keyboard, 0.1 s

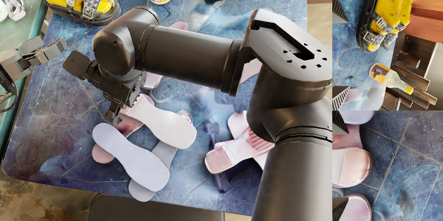R -198 658 251, -16 98 13, 51 -4 86, 108. L -385 547 412, 48 41 78, 87 -34 -35, 108. Camera 703, -13 94 32, 99 14 0

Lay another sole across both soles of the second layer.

R> d11 r4 s10 q3 x1 L> d5 f1 s5 k2 e2
